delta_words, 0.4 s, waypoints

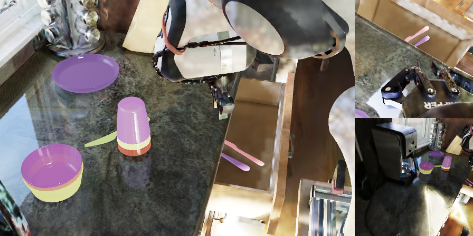R 104 644 853, 10 98 20, 24 17 -95, 35. Camera 883, 0 62 79, 100 0 0

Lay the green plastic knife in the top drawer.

R left 149 up 37 away 5 tipnear 12 ccw 15 tipright 6 close 1
